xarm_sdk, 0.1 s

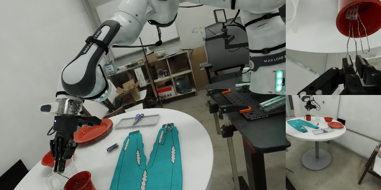R 760 304 154, 25 54 -80, -91 42 0, 14. Camera 346 679 439, 21 -93 -30, -95 -11 -30
arm.set_servo_cartesian([759.8, 303.5, 154.1, -180.0, 36.9, -114.7])
arm.set_gripper_position(137)

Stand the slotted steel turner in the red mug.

arm.set_servo_cartesian([758.3, 302.7, 155.0, -180.1, 36.7, -114.6])
arm.set_gripper_position(0)
